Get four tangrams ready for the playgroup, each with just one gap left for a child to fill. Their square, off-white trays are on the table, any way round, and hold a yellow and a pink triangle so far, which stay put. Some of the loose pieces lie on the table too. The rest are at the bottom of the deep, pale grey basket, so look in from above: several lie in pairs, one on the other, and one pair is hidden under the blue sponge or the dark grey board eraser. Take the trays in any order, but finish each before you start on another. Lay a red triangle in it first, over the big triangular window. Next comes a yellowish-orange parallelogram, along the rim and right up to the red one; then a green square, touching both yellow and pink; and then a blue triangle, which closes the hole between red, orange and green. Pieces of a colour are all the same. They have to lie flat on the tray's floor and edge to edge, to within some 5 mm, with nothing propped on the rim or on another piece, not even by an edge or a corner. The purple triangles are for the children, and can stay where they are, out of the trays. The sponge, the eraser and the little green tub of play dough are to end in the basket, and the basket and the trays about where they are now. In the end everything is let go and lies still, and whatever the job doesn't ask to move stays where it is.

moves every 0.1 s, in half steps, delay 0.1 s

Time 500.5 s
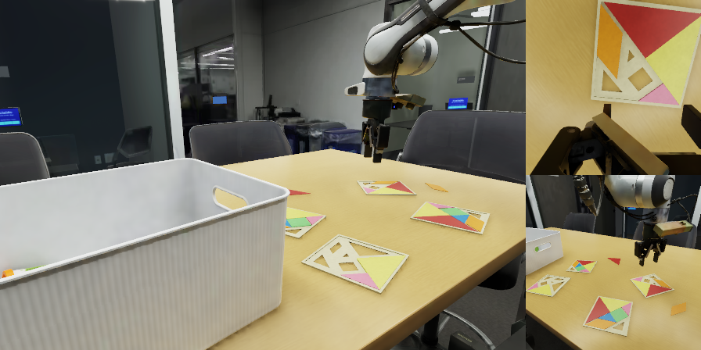C515 R576551466498600499502499400070e626443365

R463468417502488497500
R472474431502492497500
R473472429502492497500
R470472430502490497500
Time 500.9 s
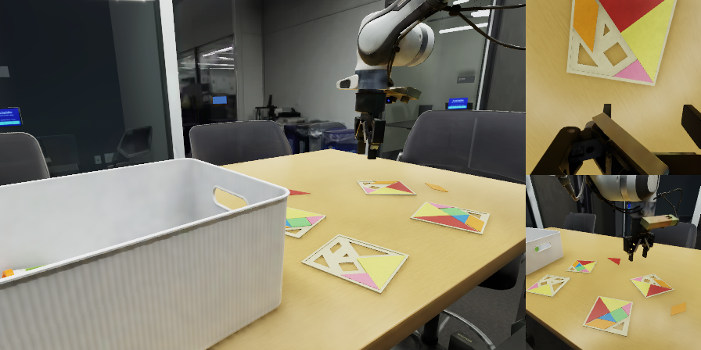C515 R569547457499600499508499400070e623438360

R464472422504490498500
R472478434504492498500
R471476433504492498500
R469476431504490498500
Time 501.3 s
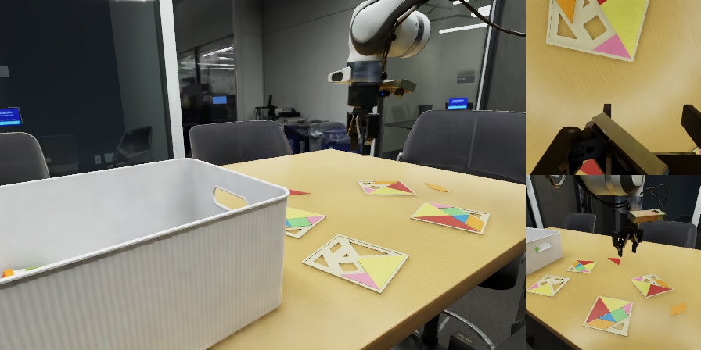C515 R561543449499600498513498401070e621434354

R461476425504488498500
R473480439504492498500
R473480437505492496500
R470480434505490496500
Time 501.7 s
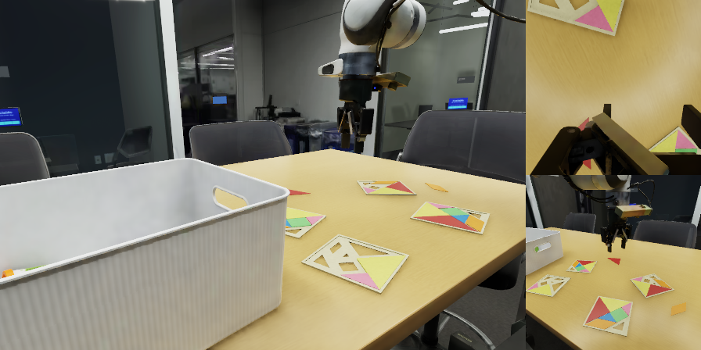C515 R553539440499600498519498402070e618431348

R463478427505490496500
R473484439505492496500
R473484437505492496500
R471484435504492498500
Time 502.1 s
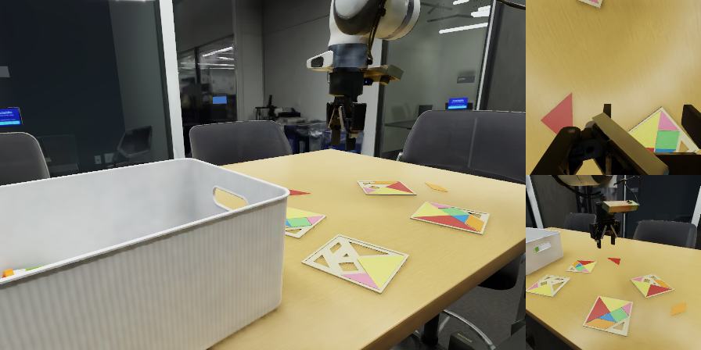C515 R545536431499600498524499403070e615428343

R464482428504490498500
R476486442505492496500
R475484441504492495500
R473486437504492495500
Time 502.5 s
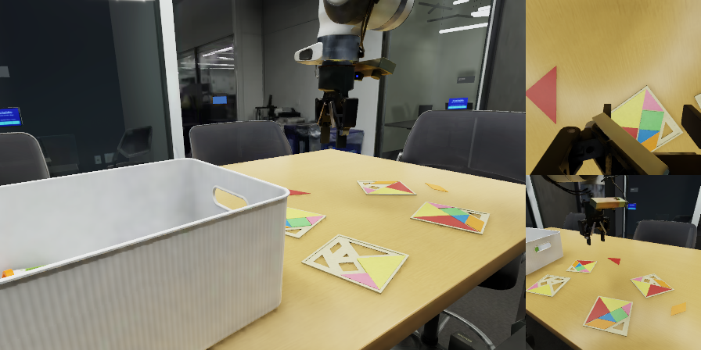C515 R538533422498600498529499404070e612426337

R465484431502490497500
R475488443504492498500
R474488442505492496500
R473490439505492496500
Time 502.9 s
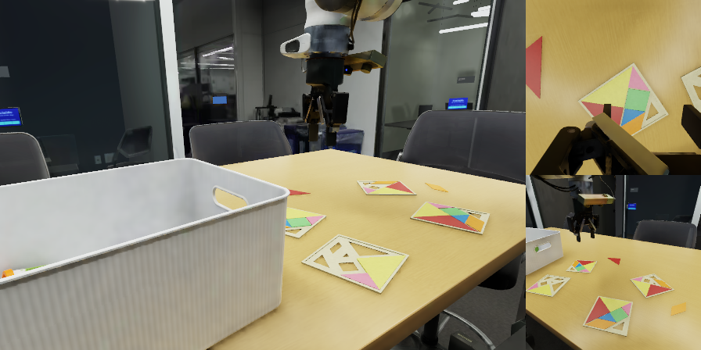C515 R530530413498600498535499406070e610425333

R466488432504490495500
R477492445504494495500
R474492445505494496500
R471492443504494498500
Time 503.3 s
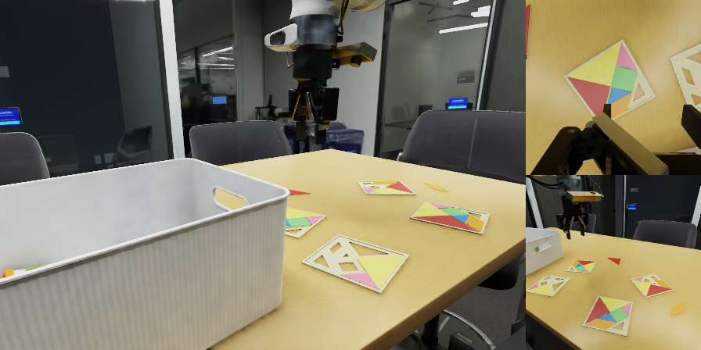C515 R522528404499600498541499409070e608424328

R461494435504494498500
R474496448
R471496445505496496500
R467496445502498497500
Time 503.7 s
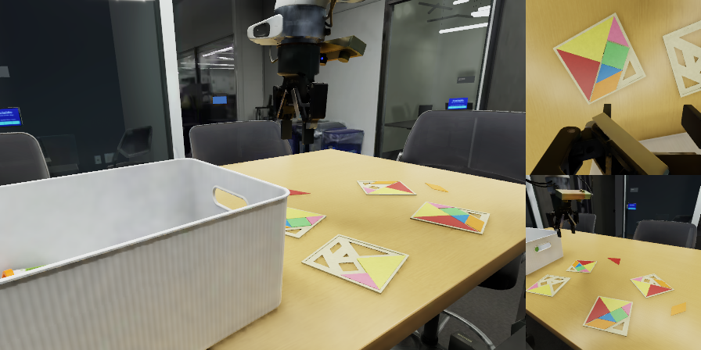C515 R515526395498600498547499412070e606424326

R458494436502498497500
R467494450
R462494451504498498500
R457494450504498498500
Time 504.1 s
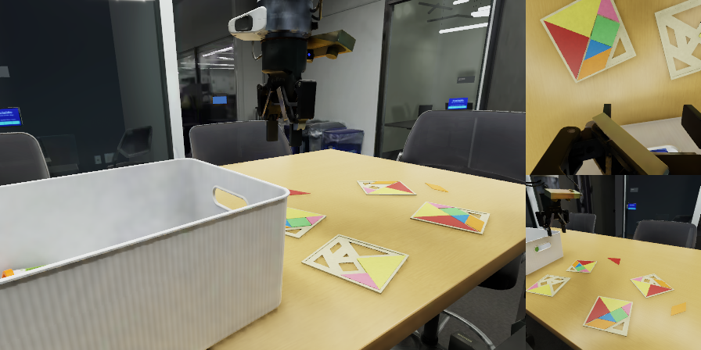C515 R508526385499600498551499414070e605424324

R450494444504496498500
R460496457
R455500456502496497500
R451504455501496498500
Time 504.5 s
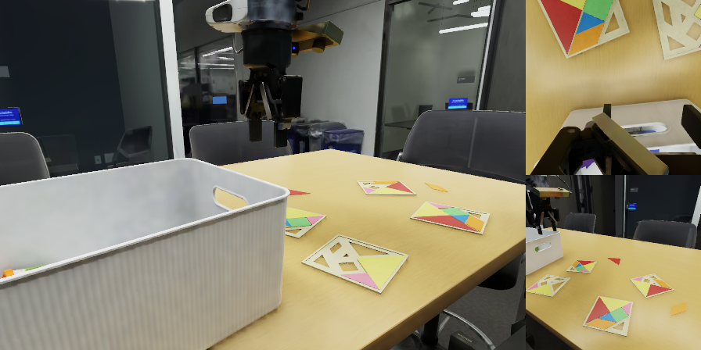C515 R502524377499600499555500416070e604424323

R441506448501494498500
R450506460
R448508456500498500500
R445510453500496500500
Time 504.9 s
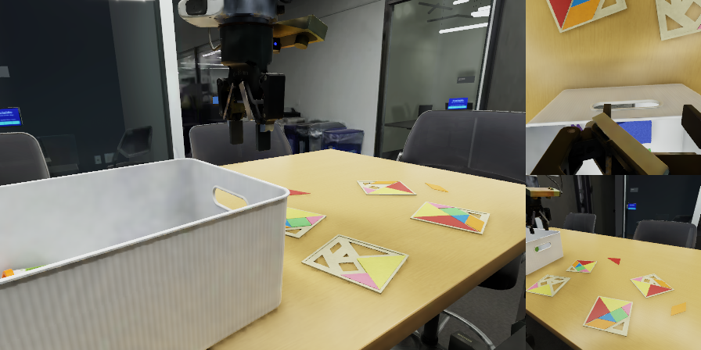C515 R494524368500600500560500420070e602425326

R437512444500494500500
R448512456
R444516455498498499500
R442520454500496500500
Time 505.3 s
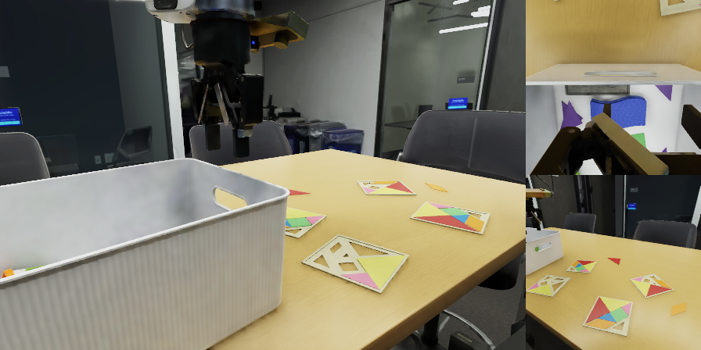C515 R486525359500600500564500423070e599427331

R434522448500496500500
R447522460
R446528459500498500500
R443532459501496498500
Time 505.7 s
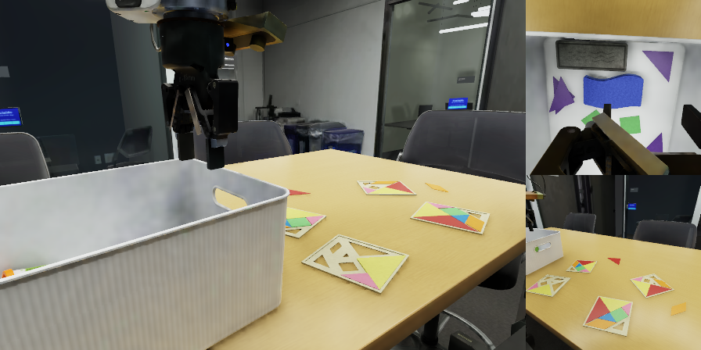C515 R479527350499600499568500426070e594430336

R435538453501494498500
R446534462
R445542460500496500500
R445550463500496500500
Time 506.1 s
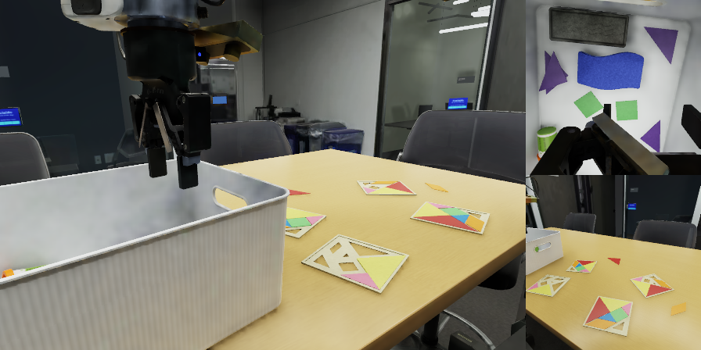C515 R472530342500600499571500430070e589434339

R439558458503494500500
R449550469
R450560470502498501500
R454568475502496501500
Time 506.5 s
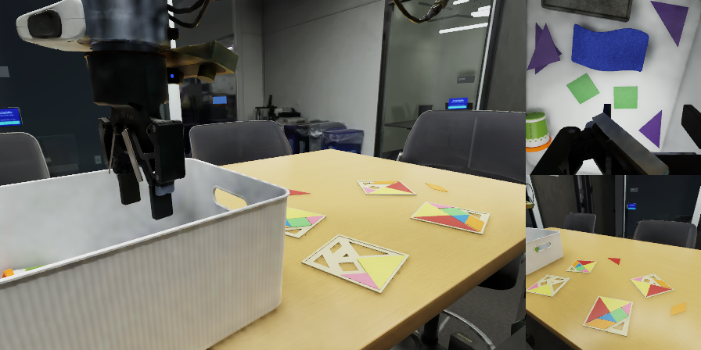C515 R466536335501600499575499434070e582439341

R451580475503494502500
R456568479
R459576484
R464584491502504504500
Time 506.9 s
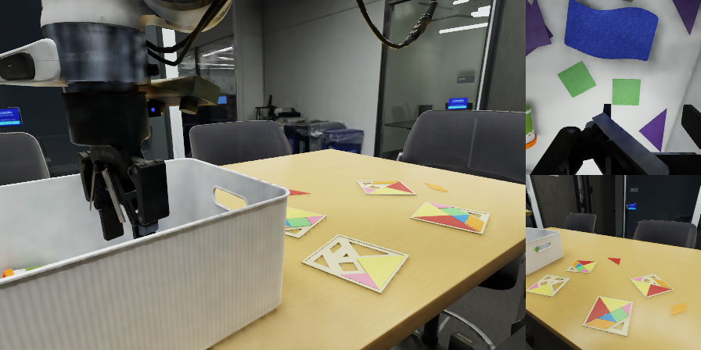C515 R462545330502600499578498438070e575444343

R468588496504504505500
R471578495504506505500
R474570498502506507500
R477558500502506507500
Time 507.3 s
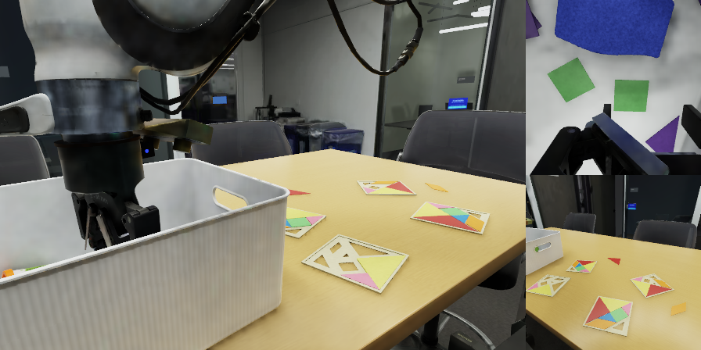C515 R460558328503600499578497438070e570450344

R480548503504504505500
R482542504504504505500
R482536504504504505500
R482532504504506505500
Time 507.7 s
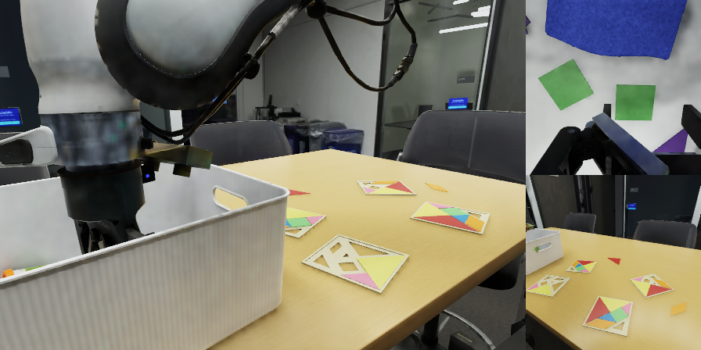C515 R459564328503600498578497438070e568453345

R482530504505506506500
R483530502505506506500
R483530502505504506500
R484526501504504505500
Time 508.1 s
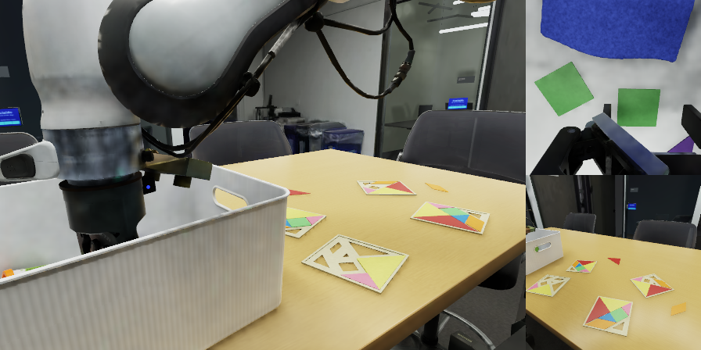C515 R459567328503600498578497438070e567455346

R484520501502504507500
R483514502502504507500
R485510504505504506500
R485510504505504506500
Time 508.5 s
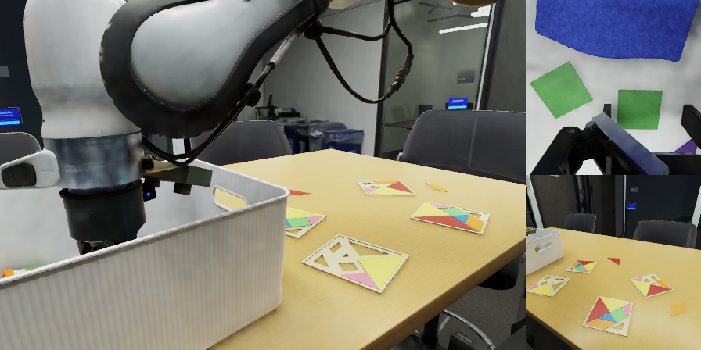C515 R459569328503600498578497438070e566456346

R485510504505504506500
R489508502504504505500
R494506501
R497504500
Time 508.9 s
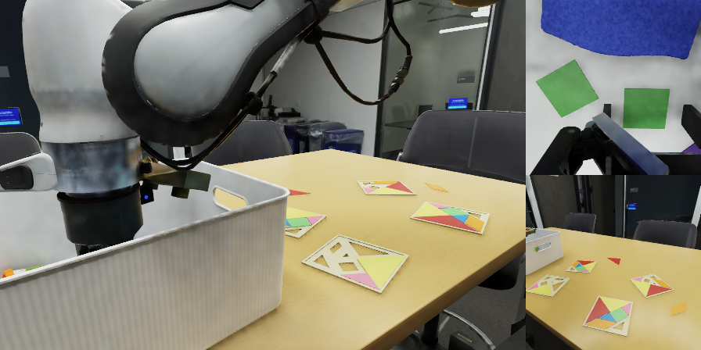C515 R457570328500600500577500437070e566456346

hold
hold
hold
hold
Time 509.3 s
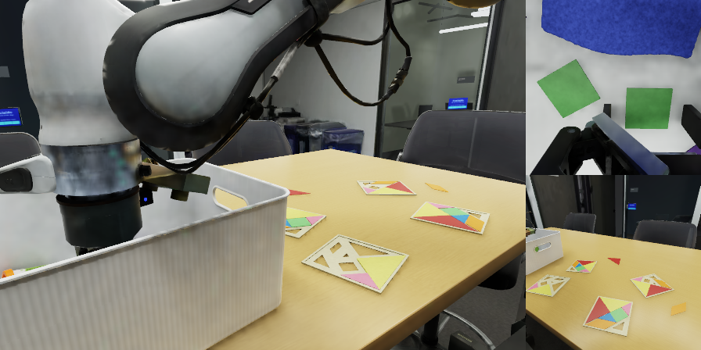C515 R457570329500600500577500436070e565456346

R502500501500500500460
R503500500500500500460
R502500501500500500460
R503498500500500500460
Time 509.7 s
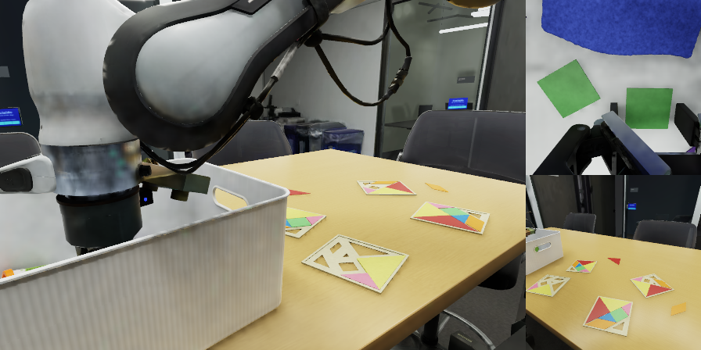C515 R457570329500600500577500436054e565456346

R503498500500500500460
R503500500498500499460
R503500500498500499460
R503500500498500499460
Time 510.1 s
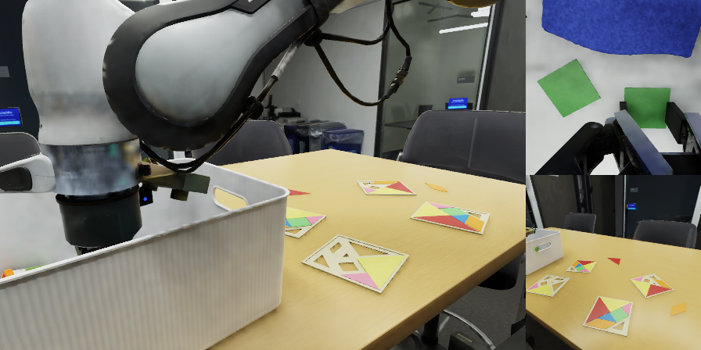C515 R457570329500600500577500436041e566456346

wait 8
R503472502
R503444502
R509398512
R513358522503500500490
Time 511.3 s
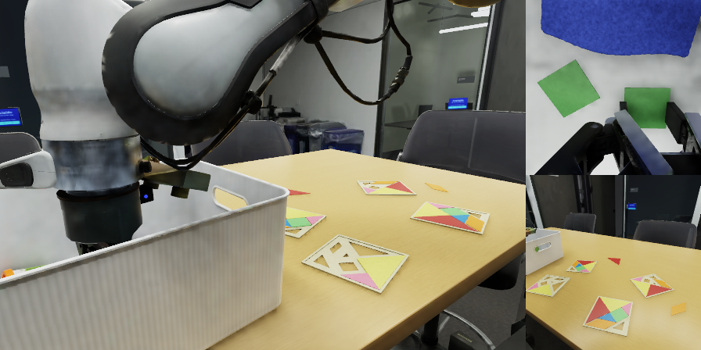C515 R457569328500600499576499435041e566456346

R526336542
R538332556
R553348575506498499490
R565366587
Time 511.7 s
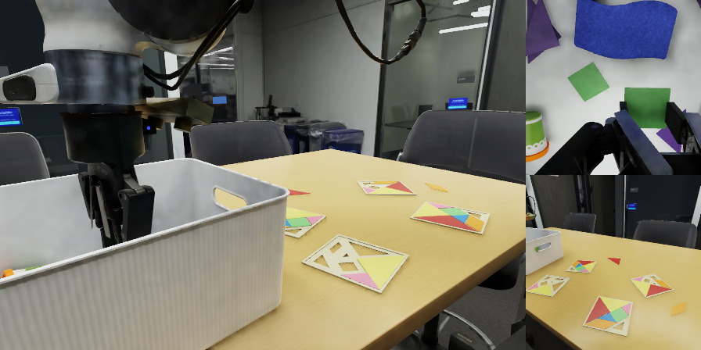C515 R459547334499600498575499433041e574447344

R570398586504498498490
R572426580
R571444572504498498490
R558462546
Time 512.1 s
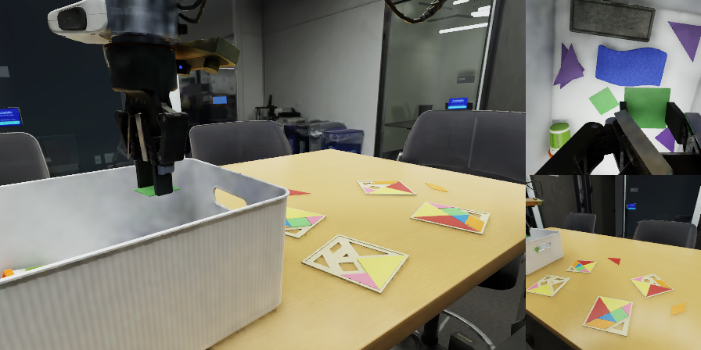C515 R466532348499600498574499432041e584439343

R558468546
R561468552504498498490
R567466561
R557470551
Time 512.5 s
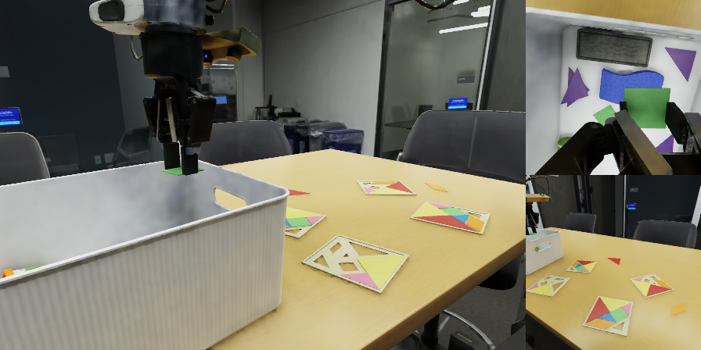C515 R471529356499600498573499432041e589436342

R560474553504498498490
R562478554505498496490
R568480562505498496490
R557482548504496498490
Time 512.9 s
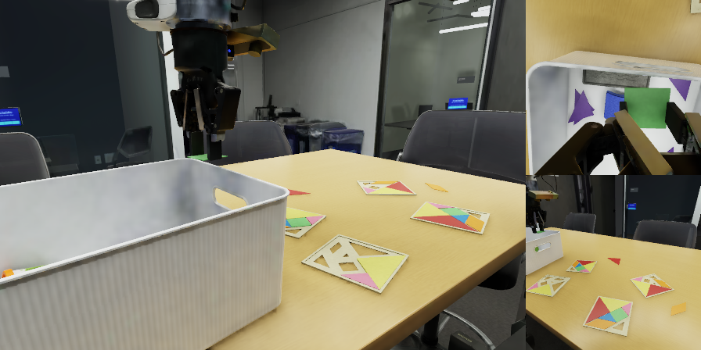C515 R479526367499600498572499430041e594433341

R560484550506496499490
R562486554506496499490
R567488561
R554488548
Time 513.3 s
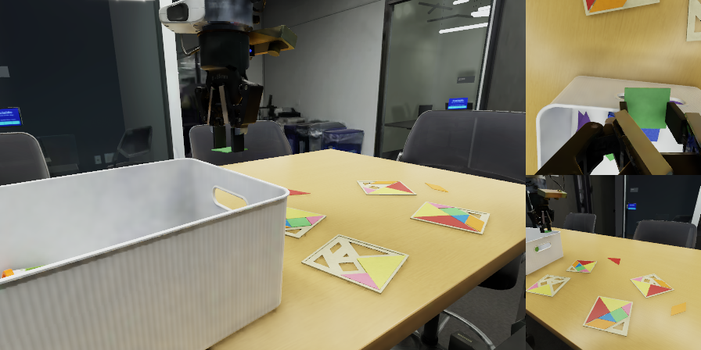C515 R487525376500600498571498430041e598431340

R554492551504498501490
R555496554
R562498564506498502490
R550498553506498502490
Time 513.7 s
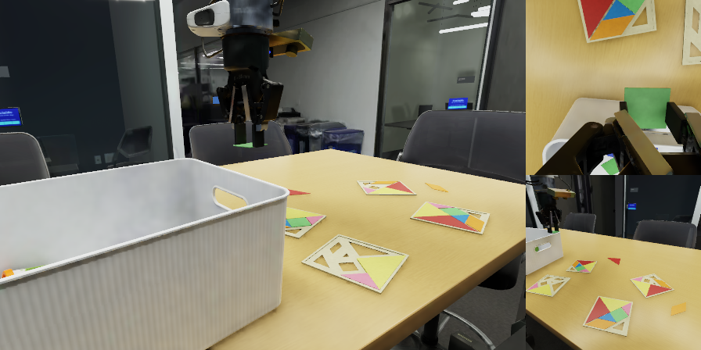C515 R495525384501600497571497430041e601429339

R552500557506498502490
R554500558506498502490
R560502566506498502490
R550500553506498502490
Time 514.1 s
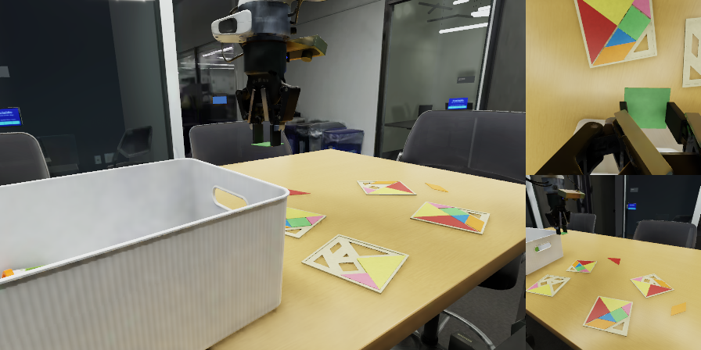C515 R502526393501600497570497429041e604428339

R553502553506498502490
R555506554507498500490
R561508562507498500490
R550504550507498500490
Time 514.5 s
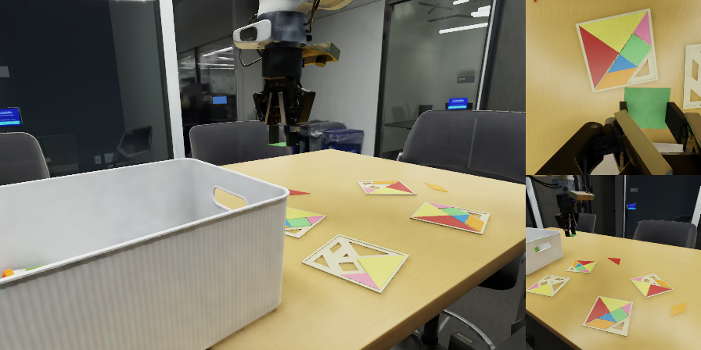C515 R509528401500600497570498428041e605428339

R553506553506498502490
R555508557506498502490
R561512562
R550508550
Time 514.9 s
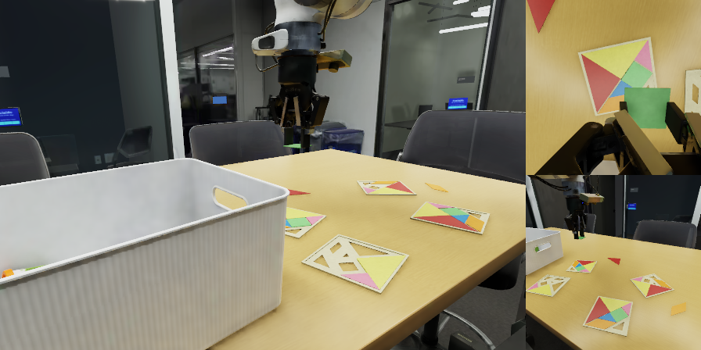C515 R518530411500600498568498427041e607428340

R550510550
R550514553504498501490
R557518561
R545516549
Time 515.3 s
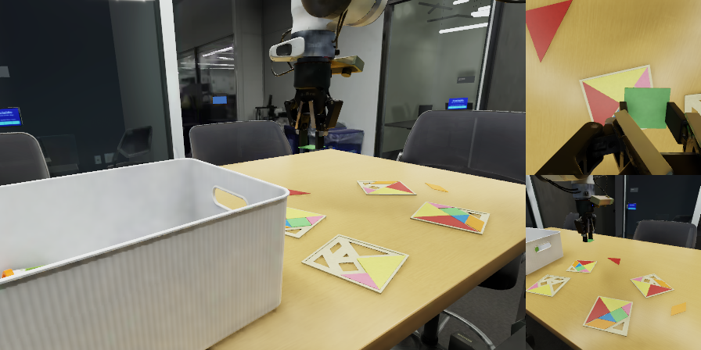C515 R526532418501600498568498426041e609428341

R545520554
R546524558504496501490
R553528565
R543524555504496501490
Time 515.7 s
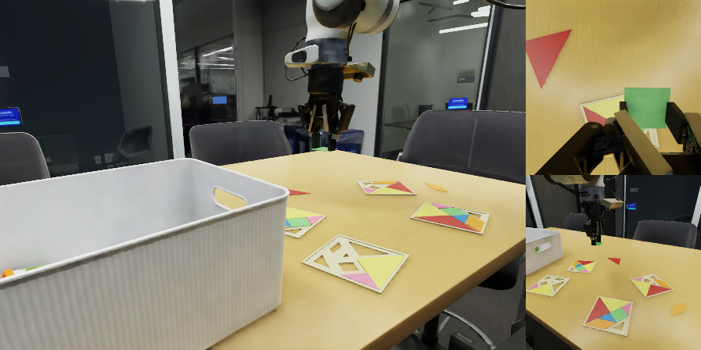C515 R535535426500600498566498425041e611429344

R544526558
R547528561504496501490
R554528568504496501490
R541522559504496501490
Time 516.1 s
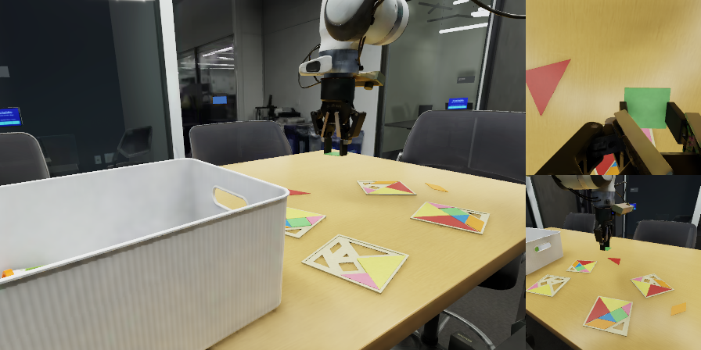C515 R543540433500600498565498424041e613431347

R541524561504496501490
R543526565504496501490
R548528572504496501490
R537522563504496501490
